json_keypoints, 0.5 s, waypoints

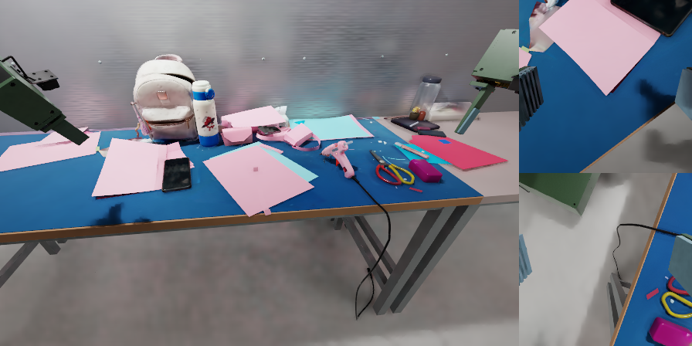R 477 -386 230, -15 31 -94, 91 42 0, 86. L 538 371 233, 58 1 -82, -52 -77 -38, 86. Base. Head 0 34. Camera 137 1 394, 82 0 -57, 0 -100 0
{"right": {"points": [494.2, -422.9, 343.4, 428.7, -408.5, 230.6, 524.8, -363.7, 230.4]}, "left": {"points": [469.3, 369.6, 331.3, 511.0, 330.4, 213.3, 565.6, 412.1, 253.1]}, "base": [0.0, 0.0, 0.000], "head": [0.000, 0.598]}

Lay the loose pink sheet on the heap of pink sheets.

{"right": {"points": [494.2, -422.6, 343.3, 428.7, -408.3, 230.6, 524.7, -363.4, 230.3]}, "left": {"points": [469.4, 369.7, 331.0, 511.1, 330.4, 213.0, 565.7, 412.1, 252.8]}, "base": [23.8, 7.6, 0.000]}
